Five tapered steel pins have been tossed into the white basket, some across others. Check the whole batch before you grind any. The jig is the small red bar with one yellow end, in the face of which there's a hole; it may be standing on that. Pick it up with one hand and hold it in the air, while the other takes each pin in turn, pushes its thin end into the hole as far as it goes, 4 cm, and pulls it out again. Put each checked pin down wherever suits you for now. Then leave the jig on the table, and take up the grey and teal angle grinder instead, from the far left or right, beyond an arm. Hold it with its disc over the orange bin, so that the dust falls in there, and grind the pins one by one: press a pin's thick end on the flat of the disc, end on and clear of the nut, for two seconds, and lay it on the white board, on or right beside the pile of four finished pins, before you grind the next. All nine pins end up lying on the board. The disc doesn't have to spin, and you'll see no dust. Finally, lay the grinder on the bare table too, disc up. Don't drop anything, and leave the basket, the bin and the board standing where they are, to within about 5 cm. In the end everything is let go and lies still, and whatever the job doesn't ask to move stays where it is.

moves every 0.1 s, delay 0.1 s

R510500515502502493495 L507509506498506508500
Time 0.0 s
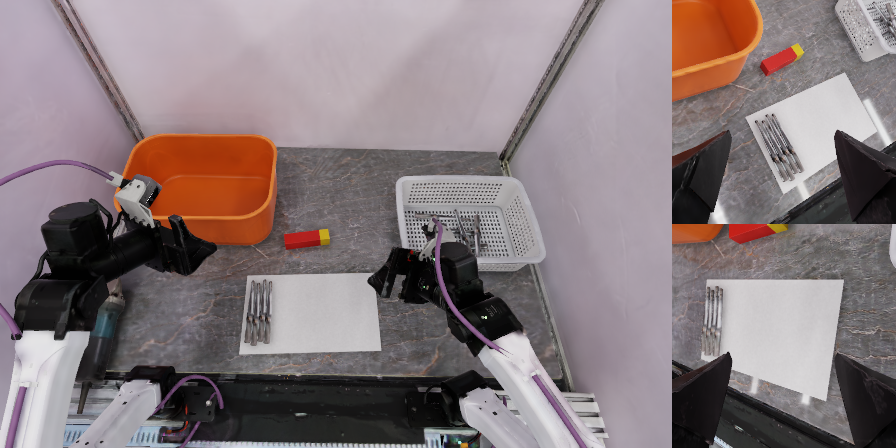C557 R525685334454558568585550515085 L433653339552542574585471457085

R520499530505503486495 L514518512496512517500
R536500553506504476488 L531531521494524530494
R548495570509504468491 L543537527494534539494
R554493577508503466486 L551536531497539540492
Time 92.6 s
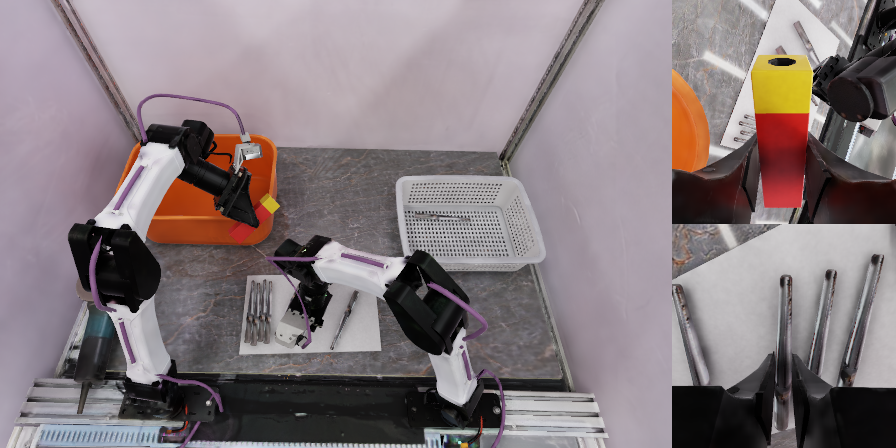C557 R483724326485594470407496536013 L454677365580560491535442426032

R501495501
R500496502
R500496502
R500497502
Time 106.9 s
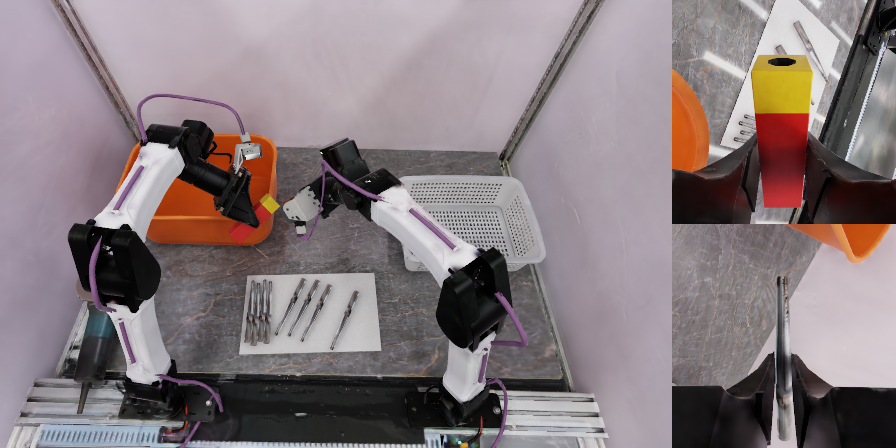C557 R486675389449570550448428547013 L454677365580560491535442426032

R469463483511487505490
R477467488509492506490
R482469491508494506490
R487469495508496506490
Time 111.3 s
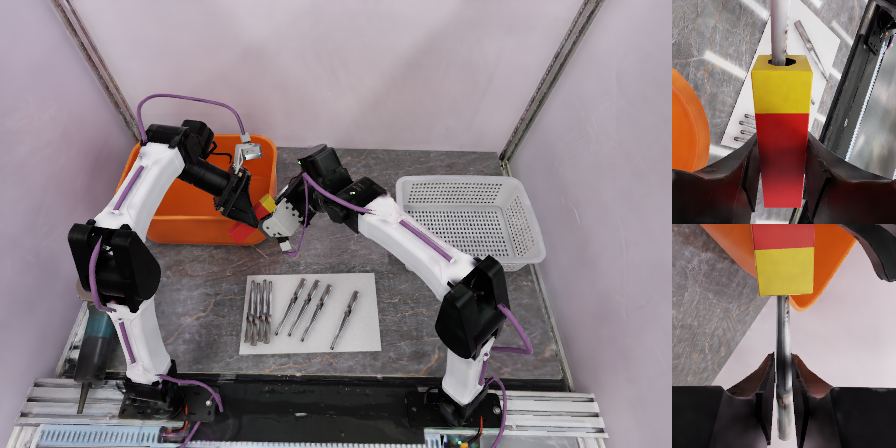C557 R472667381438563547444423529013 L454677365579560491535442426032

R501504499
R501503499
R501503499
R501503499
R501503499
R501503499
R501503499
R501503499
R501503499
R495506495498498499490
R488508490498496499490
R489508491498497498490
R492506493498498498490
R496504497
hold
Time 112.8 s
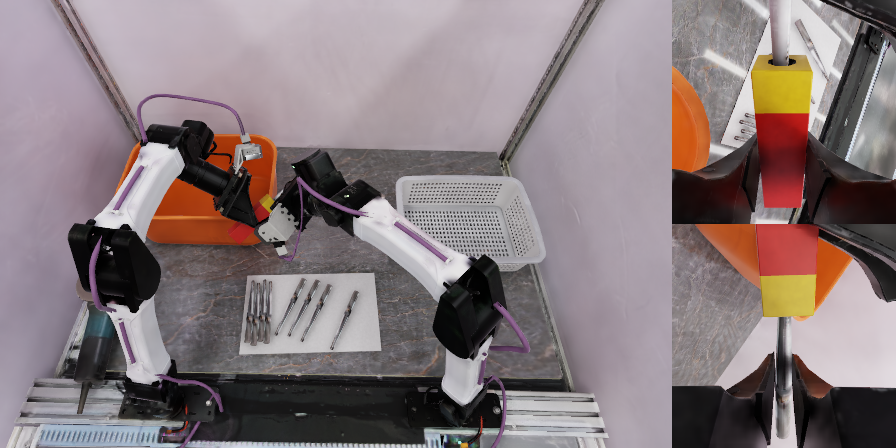C557 R470669379438564545442424529013 L454677365579561491535442426032

hold
R494504495499498499490
R488506491499497499490
R485508489498496499490
R483508488498495499490
R489506492498497499490
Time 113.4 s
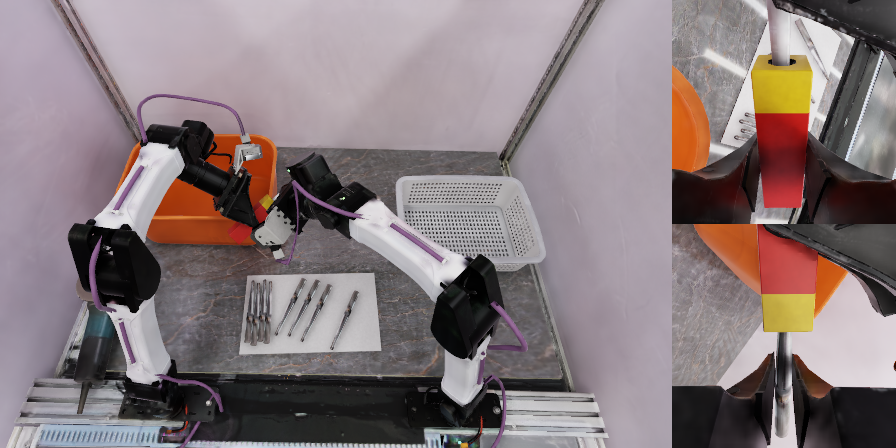C557 R467670377437565543441424528013 L454678365579561491536442427032

R494503495 L502498500
R497502498 L502498500
R498501498 L502498500
R498501498 L502498500
R498501498 L501498500
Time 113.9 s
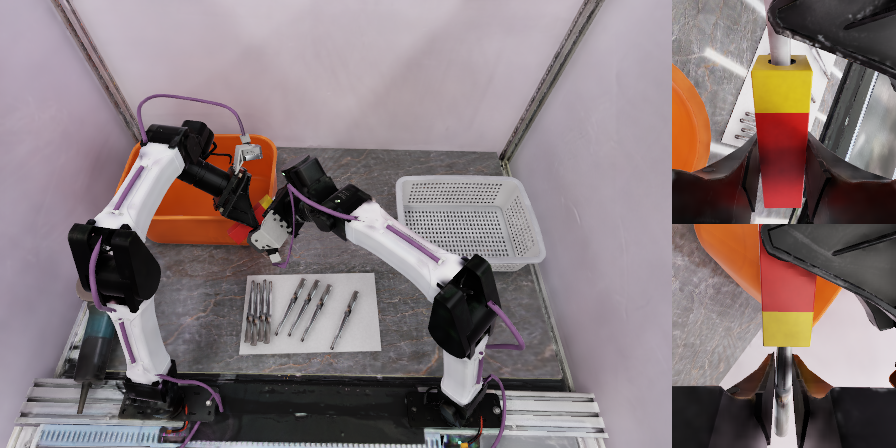C557 R465671376437565542440425527013 L454678365579561491536442427032

R498501498 L502498500
R498501498 L501498500
R498501498 L502498500
R498501499 L502498500
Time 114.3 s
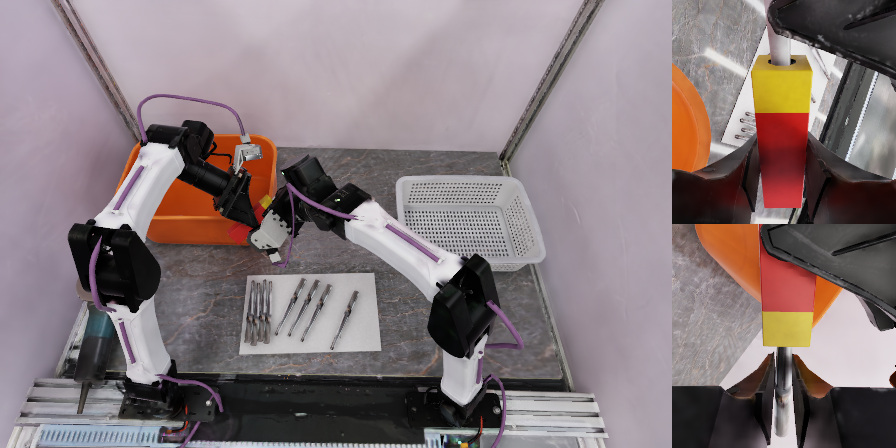C557 R465671376437566542440425528013 L454678365579561491536442427032

R499501499 L502498500
R499501499 L502498500
R499501498 L502498500
R509497506500502501490 L502498500
R519493514501504501490 L501498500
R530489521502507502490 L502498500
R539485526502509503490 L502498500
R549484530502511502490
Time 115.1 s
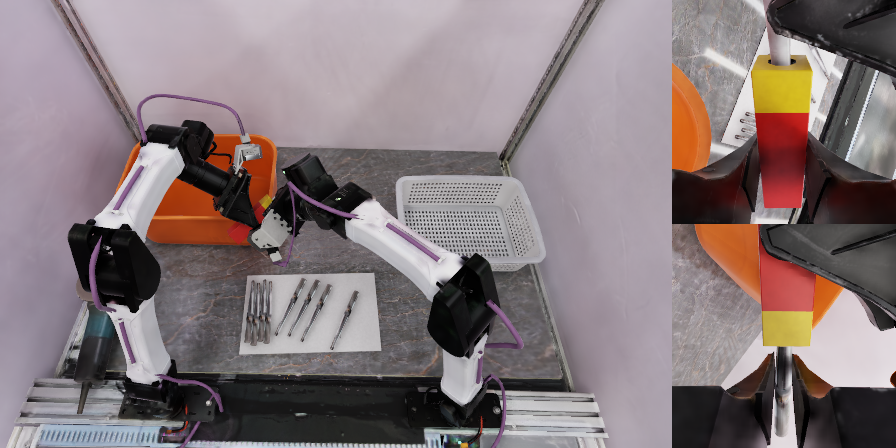C557 R466670376435565540441424528013 L454677366579560491535443426032

R559485531501512500490
R563487531501513496490 L498501497
R562490527501513493490 L497503497
R548504502497507488490 L495504498499500503490
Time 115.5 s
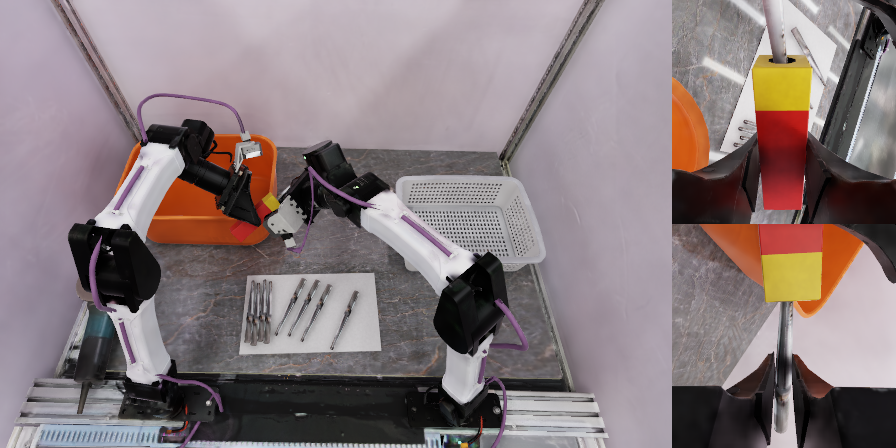C557 R475669382436565542444424534013 L455676365581558491533441426032

R535515479494502485490 L494504500500499504490
R516519457493494487490 L493506502501499506490
R508524442492490488490 L494507502501499506490
R506523434490487489490 L493507502501499506490
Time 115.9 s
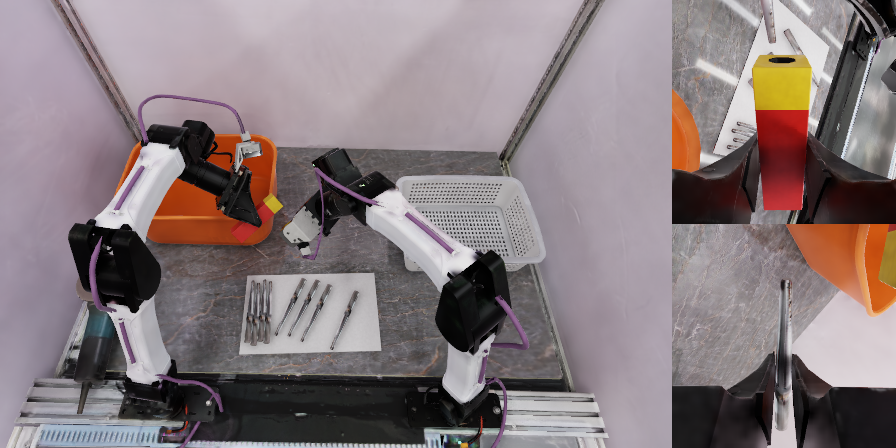C557 R485684375451582531433442547012 L456675365582556490532439427032

R507517435490486491490 L493507502501499506490
R509515437489485494490 L477509500506497509490
R510519435486485495490 L461511496510495512490
R510522432482484497490 L441517489517493517490
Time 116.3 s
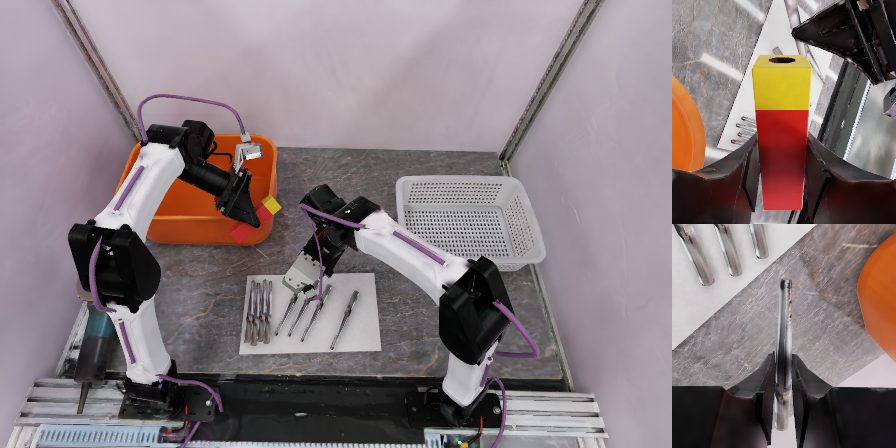C557 R487698352463593506419464546012 L454677364580560491535442427032

R508522430479484498490 L427522485522491521490
R509522439480486499490 L430531481524492524490
R510523447482489498490 L437537481524494526490
R508528465485492496490 L446546487524495528490
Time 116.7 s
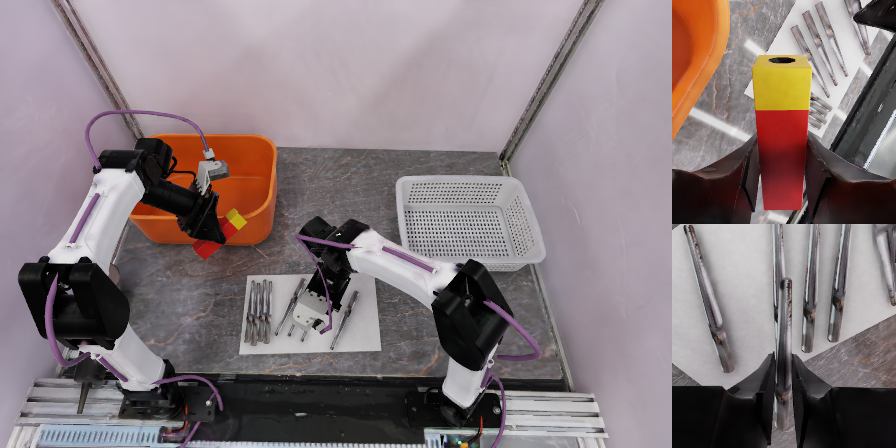C557 R491712329473594477410484540012 L432682354566574513554465424032

R505535479487495494490 L450552494525495530490
R501533492490497494490 L455554506528494532490
R501527497493498496490 L457552516531493534490
R498509501497499500490 L471554509526496529490
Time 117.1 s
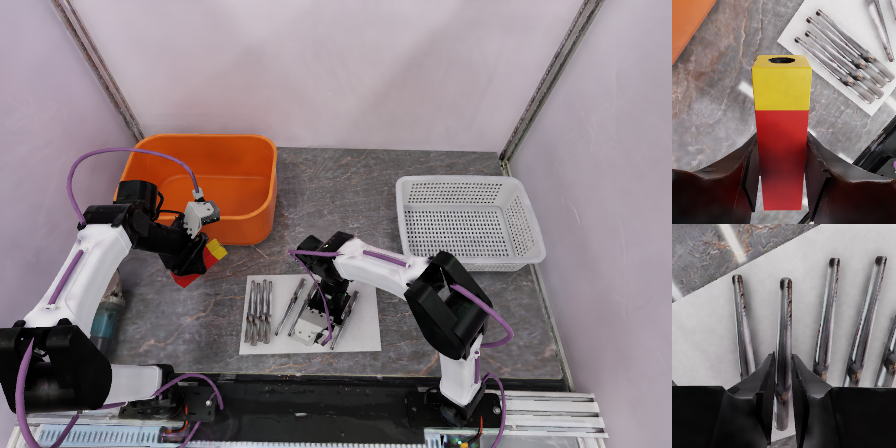C557 R493723323484592464408499539012 L422695345548583527562490422032

R495497503500499504490 L486557499520499524490
R495494504501499505490 L495561493505501517490
R495494504501499505490 L497564492492501512490
R495494504501499505490 L494553504487499508490
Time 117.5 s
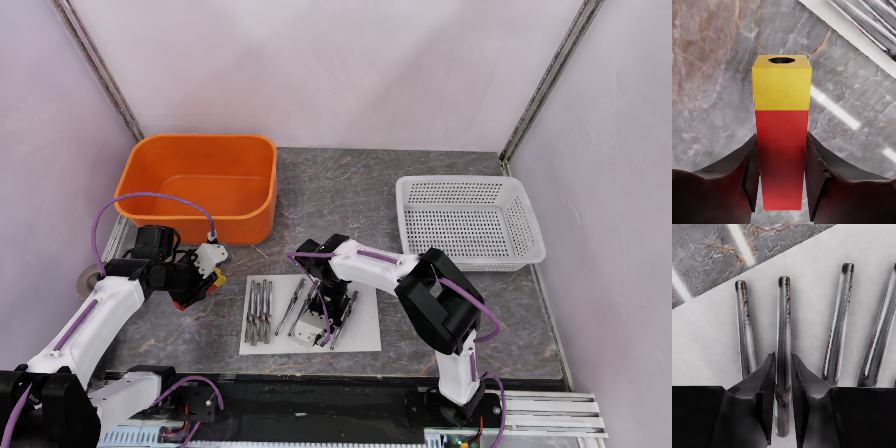C557 R494725323486591462408502538012 L419713338533588535559509420032

R495494504501499505490 L493547510487498507490
R495494504501499505490 L494535510491498506490
R495494504501499504490 L494525511495498505490
R495494503501500504490 L495514513499499504490
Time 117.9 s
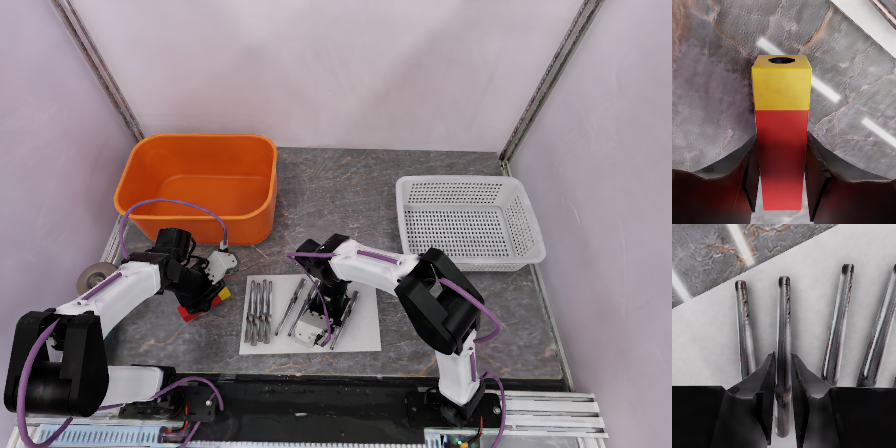C557 R494725323486591462407501538012 L419725336529594519559498420032

R495494503501500503490 L496509513501499504490
R495495503501501503490 L496506513502499504490
R495495503501501503490 L496506510502499504490
R497495503 L495506510502499504490
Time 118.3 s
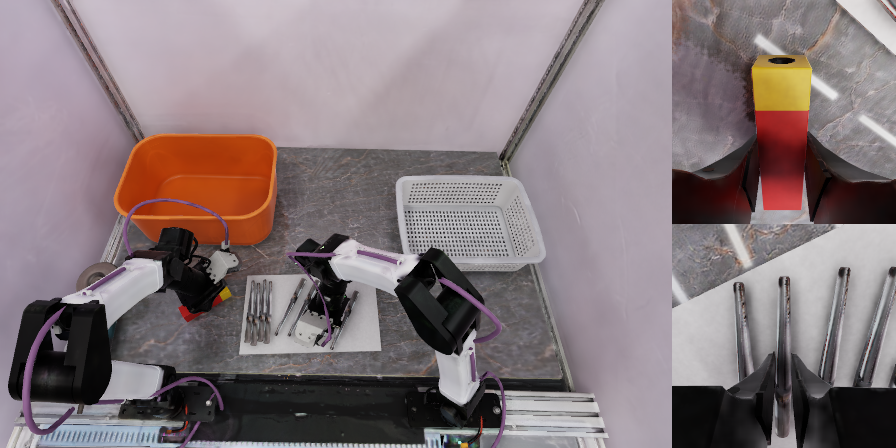C557 R493725323485591461407500537012 L419727337529594518559497420032

R498496503 L495506510502499504490
R500496503 L496505509501499504490
R502497503 L496505505501499504490
R502498502 L496504501500499503490
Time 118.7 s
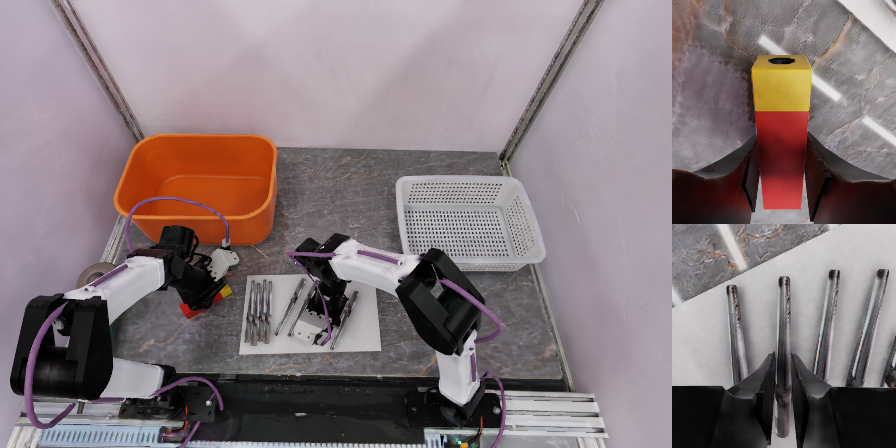C557 R492725323482590461407498537012 L419727339528594520560499420032

R503499502 L496504498
R503500501 L497504496
R503501501 L498504496
R503501501 L498504496
R503501501 L498504496
R503501501 L498504496
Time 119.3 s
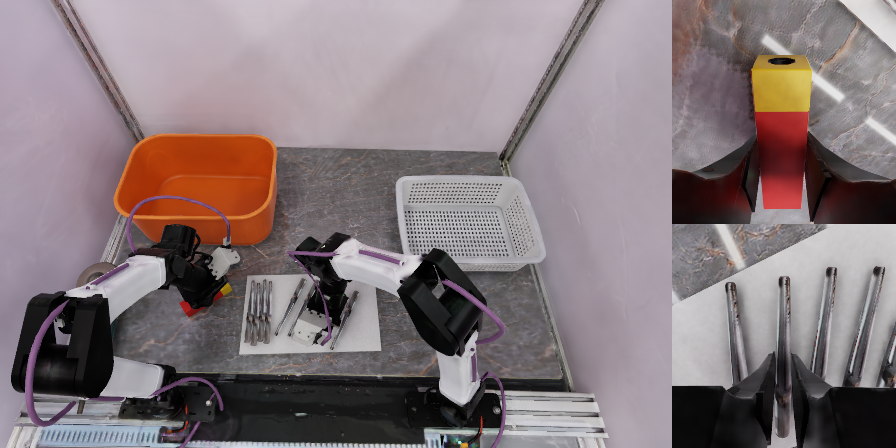C557 R491724323482591462407497537012 L419727340527594520560500420032

R502500500 L498504496
L498504496
L498504496
L498503496
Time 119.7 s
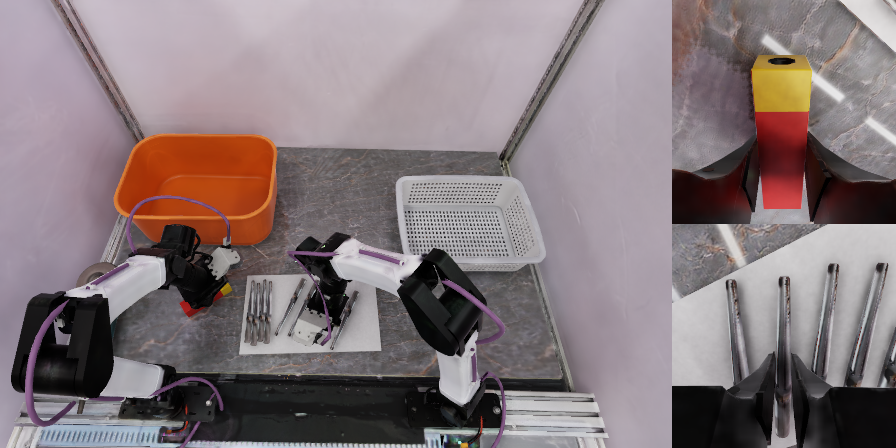C557 R492724324482591463407497538012 L419727340527594520560500420032

L498503496
R501503499498499499490 L498503496499500501522
R501507498497499498490 L498503496499500501522
R501509498497499498490 L498491496505500500525
R500500500500500500490 L500500500500500500507
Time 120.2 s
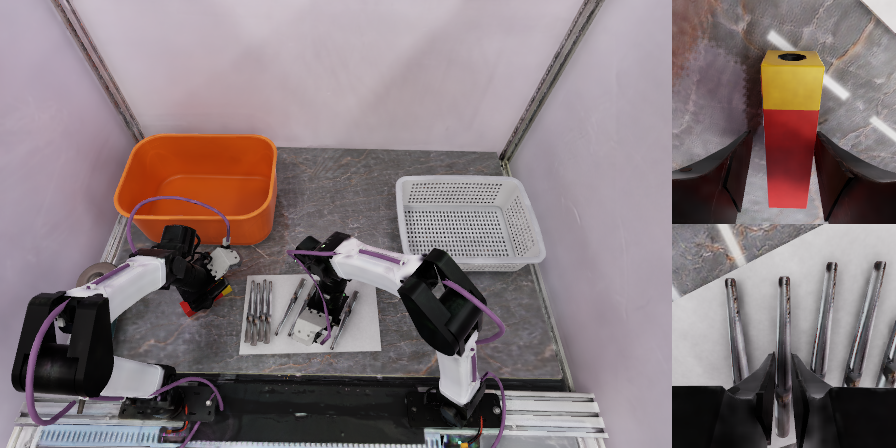C557 R492724324482591463407497538012 L417728341524595522561504421052

R500500500 L500500500500500500500
L502500502
L502500501
L503500501
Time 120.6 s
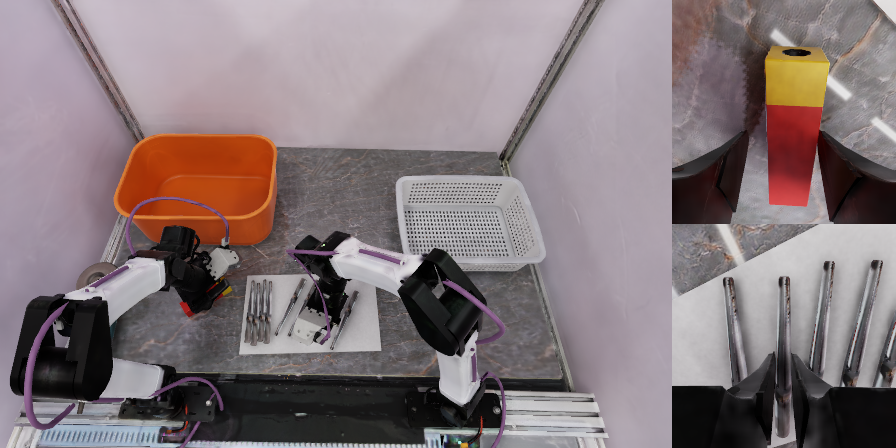C557 R491723324482591463407497538012 L416728341522595523562505422057

L503500501
L503500501
L503500501
L503500501
L503500501
R508488506506517495514 L493493487498496496527
R517474511512534490514 L484487473496491494527
R518474514514549485513 L470476455498481491519
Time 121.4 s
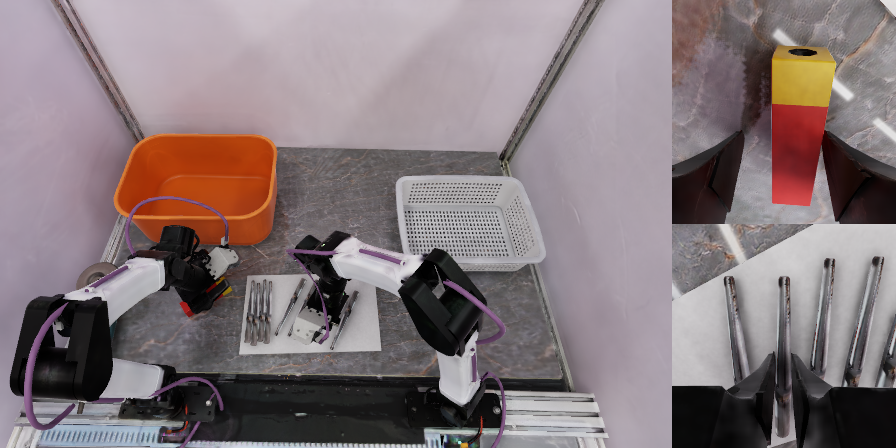C557 R493721326482593468412499547024 L413727341520595526565507425082

R515482514512557483500 L463466443502475488500
R510499510508562482500 L461460451511472489500
R505507509507564483500 L462460462517473492500
R499507509508565487500 L461465472518476496500
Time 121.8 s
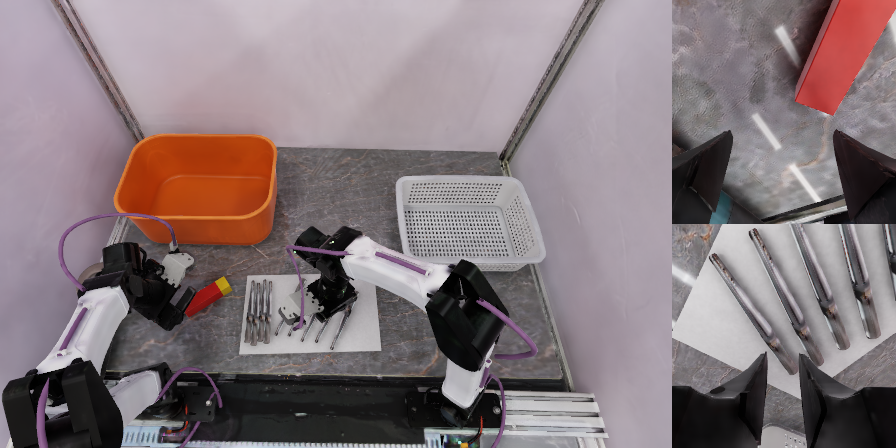C557 R498713329486598488448503586025 L394717328509590542589512455083

R495506509510566490500 L458468480519478499500
R491506509511567493500 L451467484517480503500
R487506509513567496500 L444465487516481506500
R482507509514566499500 L448464492513486507500
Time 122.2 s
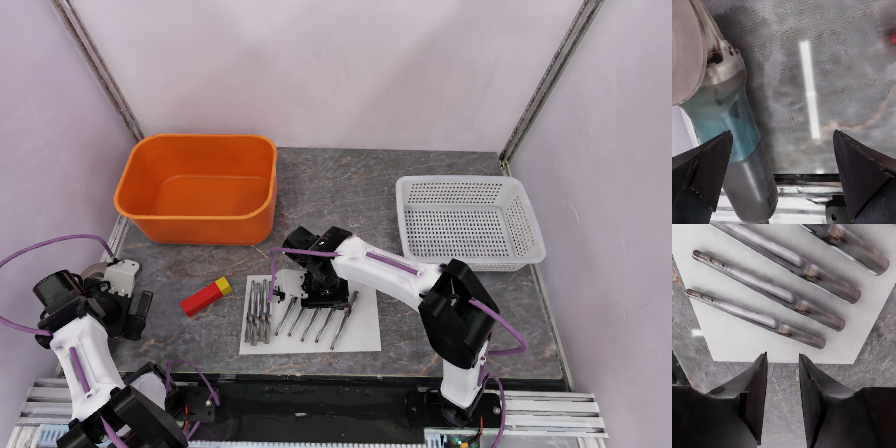C557 R497712331493600503507497600025 L375711318488585552598520491083

R480507510516566502500 L449462497512490508500
R476507512517566506500 L465466505511497507500
R473507513518566508500 L477472509510501505500
R470506516519565512505 L490477512509504503500
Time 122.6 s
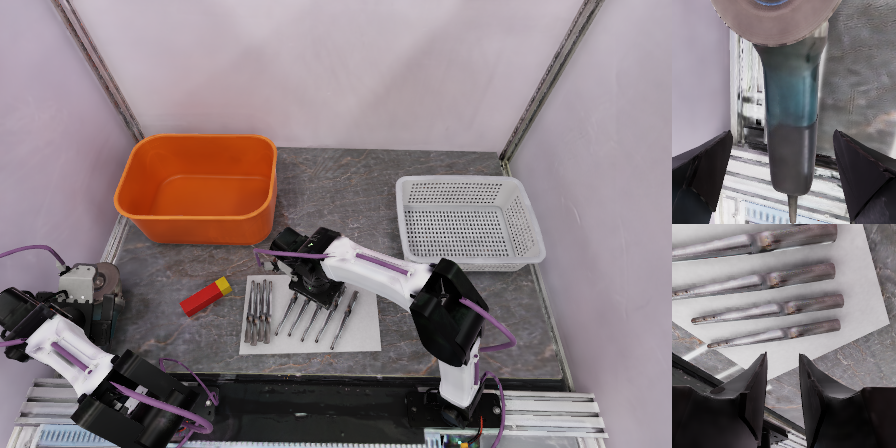C557 R494711332498599517556487582025 L362707314476583551597524506083

R467506518520564514505 L496478514508506503500
R466505520521563517500 L499478515508507503500
R464504523522563519500 L500478515509507503500
R463502525523562522500 L500479515509507503500
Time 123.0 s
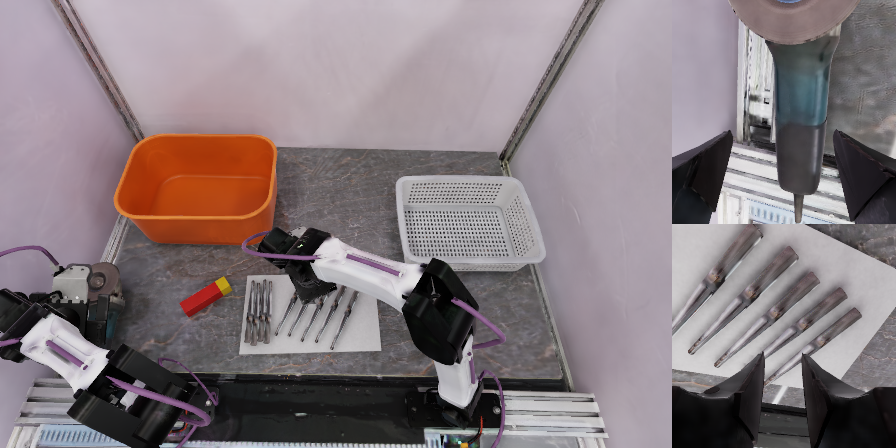C557 R487710336503595532593486534030 L360706313475583551597525508083

R463501527524561525500 L500479514508507503500
R465507523520551522500 L501481513508506502500
R466513520515541519500 L503487509506504501500
R474522515510527510500 L505495505504503499500
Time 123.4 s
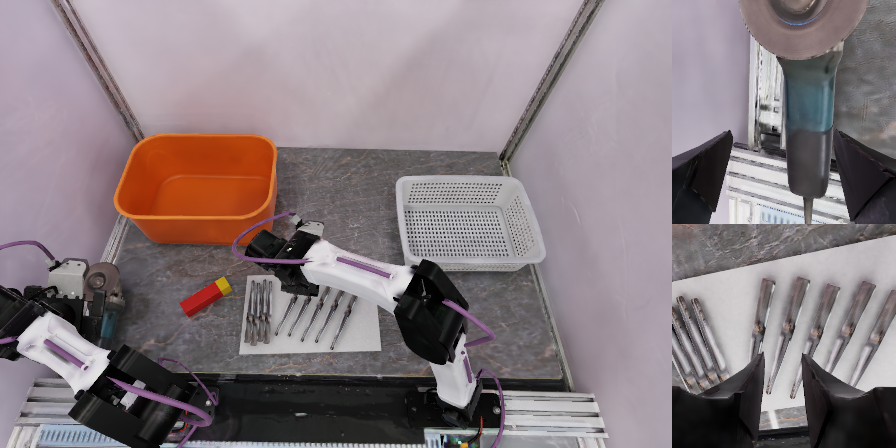C557 R478709340506589546598503481030 L359702316474579556596528505083

R482528511506516503500 L505500502
R489524508505508500500 L504502500
R493517506505504499500 L503503499
R494510505506502500500 L502503498
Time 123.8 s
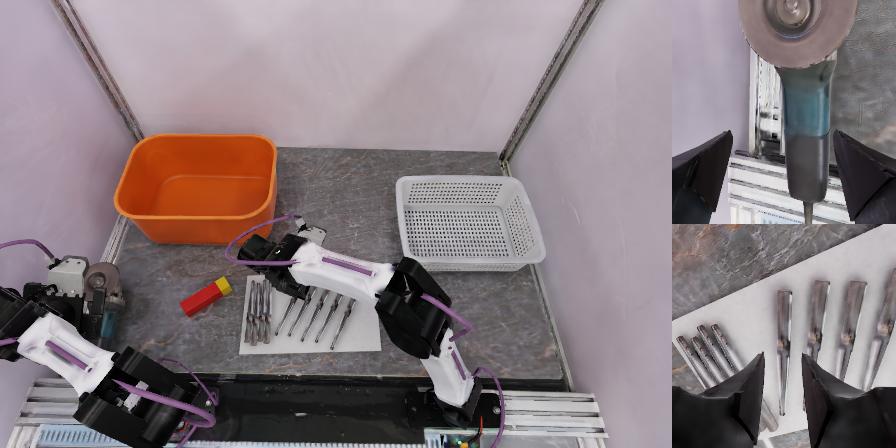C557 R474714343510588546593508464030 L360700317476577559596527504083

R494508505506501500500 L500502498
R494508505505501499500 L500502499
R495508504505500499500
R496509503504500498500
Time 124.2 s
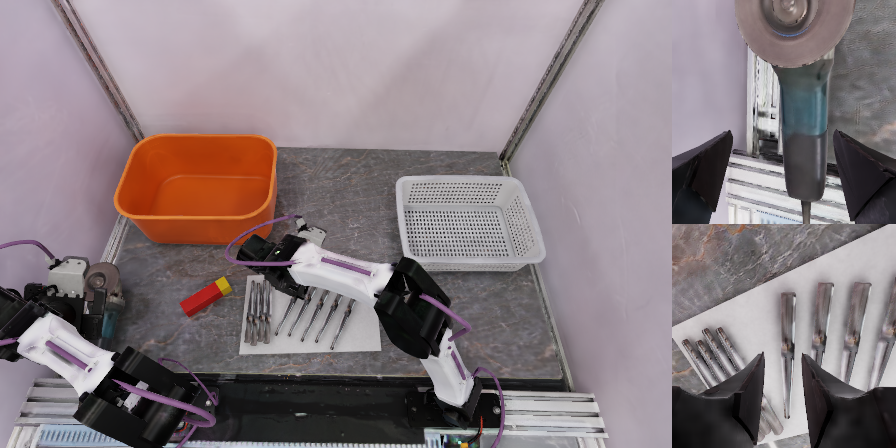C557 R473714343510587548592510463030 L360701317477577559596526504083

R498508502
R500507501
R502504500
R503502499
